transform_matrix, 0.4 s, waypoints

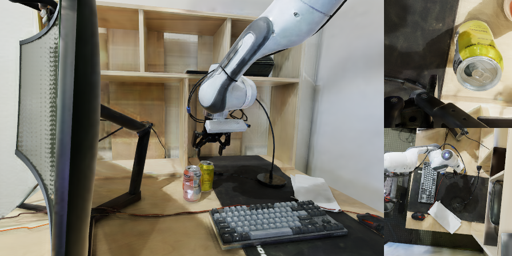R 709 203 151, 26 2 -96, -10 100 0, 88. Camera 18 385 363, 98 -16 -14, -16 -99 2
matrix: -0.960 -0.096 0.263 0.709 -0.093 0.995 0.024 0.203 -0.264 -0.002 -0.965 0.151; gripper: 0.088

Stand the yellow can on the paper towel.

matrix: -0.961 -0.091 0.261 0.726 -0.089 0.996 0.019 0.211 -0.262 -0.005 -0.965 0.097
